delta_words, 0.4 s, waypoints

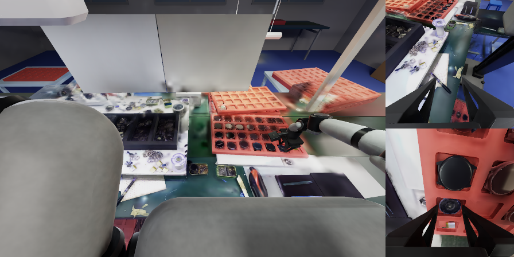R 486 592 433, 4 100 -5, -4 5 100, 51. L -303 464 165, 74 61 27, 35 -1 -94, 55. Base. Camera 635, 0 72 69, 100 0 0

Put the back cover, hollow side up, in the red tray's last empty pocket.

R left 6 up 13 near 1 tipnear 1 ccw 1 tipleft 1 open 10 L right 0 tipaway 0 open 1 B500500500
